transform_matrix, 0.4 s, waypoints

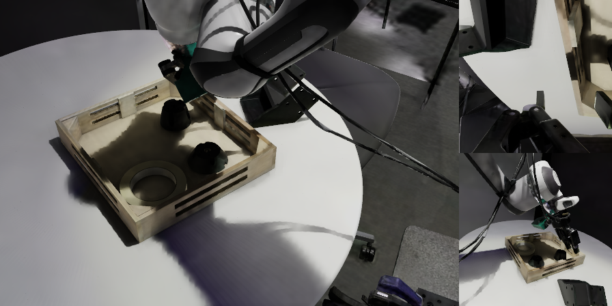R 624 -311 97, 14 -53 -84, 70 65 -30, 54. Camera 250 410 650, 30 -67 -68, -91 -41 0
matrix: -0.704 0.696 0.141 0.624 0.540 0.654 -0.530 -0.311 -0.461 -0.297 -0.836 0.097; gripper: 0.054

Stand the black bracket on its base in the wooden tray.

matrix: -0.952 0.286 0.107 0.583 0.231 0.904 -0.359 -0.349 -0.200 -0.317 -0.927 0.108; gripper: 0.036
